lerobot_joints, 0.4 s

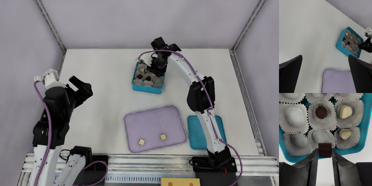R joints 28 142 136 -65 -9 -49, 477 -50 90, 23 31 -92, 96 -23 16, 24. L joints -7 37 58 -43 -12 -34, 231 290 311, 92 10 -37, 27 -85 46, 86. Camera -160 18 965, 50 3 -86, 2 -100 -3
{"right_j1.pos": 27.6, "right_j2.pos": 142.4, "right_j3.pos": 136.5, "right_j4.pos": -64.6, "right_j5.pos": -8.7, "right_j6.pos": -48.6, "right_grip.pos": 28, "left_j1.pos": -6.5, "left_j2.pos": 37.0, "left_j3.pos": 57.9, "left_j4.pos": -43.4, "left_j5.pos": -12.1, "left_j6.pos": -34.3, "left_grip.pos": 100}

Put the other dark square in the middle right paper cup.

{"right_j1.pos": 27.2, "right_j2.pos": 142.1, "right_j3.pos": 136.7, "right_j4.pos": -65.0, "right_j5.pos": -9.2, "right_j6.pos": -49.3, "right_grip.pos": 16, "left_j1.pos": -6.5, "left_j2.pos": 37.0, "left_j3.pos": 57.9, "left_j4.pos": -43.4, "left_j5.pos": -12.1, "left_j6.pos": -34.3, "left_grip.pos": 100}
